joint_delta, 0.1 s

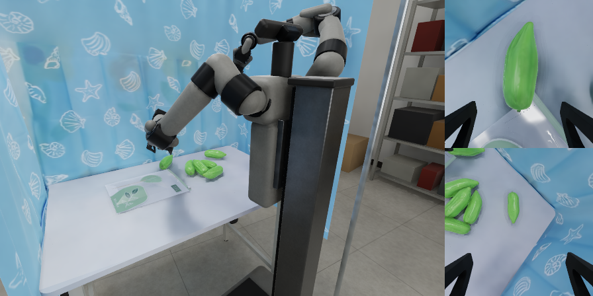R joints -133 51 -105 -107 112 48 11, 395 -147 419, 56 0 -83, 51 -79 35, 89. L joints -33 26 -32 -89 13 57 -27, 590 118 106, 44 -31 -85, -69 -72 -9, 81. Camera -454 592 530, 72 -60 -34, -64 -77 0

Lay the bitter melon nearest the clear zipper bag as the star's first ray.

L501497500504498497499499
